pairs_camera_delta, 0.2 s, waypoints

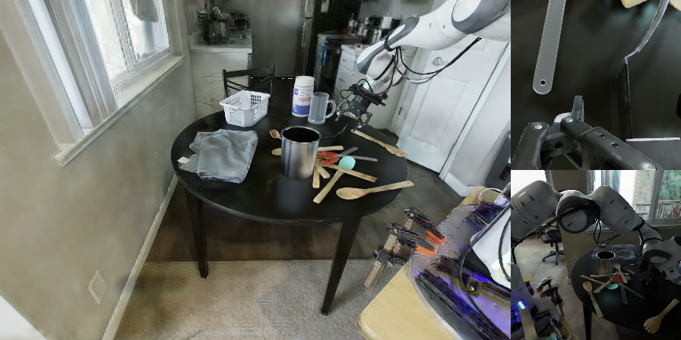R 409 -201 1134, -43 78 45, -75 -59 30, 88. Camera 549, 2 -83 -56

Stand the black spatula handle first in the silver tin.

position x=+3 y=+8 z=+14 rotation rx=+0.6 ry=+1.0 rz=-2.4
